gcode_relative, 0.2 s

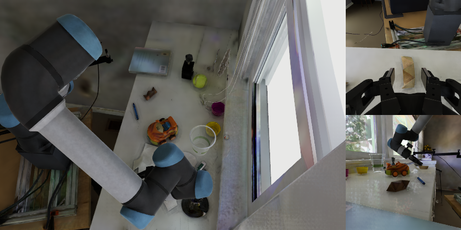R 401 -198 43, -82 1 -57, 1 100 0, 46. Camera 567 -425 933, -4 52 -85, 100 8 0

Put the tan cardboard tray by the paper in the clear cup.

G91 G1 X-2.9 Y0.2 Z-5.9 A-0.2 B-0.1 C0.3 S46.0
